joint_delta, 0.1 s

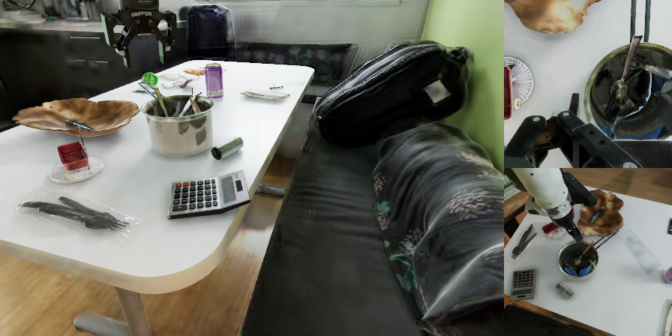R joints 8 20 -3 -111 17 134 95, 629 90 204, 5 20 -98, 98 -22 0, 75. Camera 272 -516 323, 66 56 -50, 64 -76 0

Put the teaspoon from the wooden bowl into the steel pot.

R509493487492475498524513
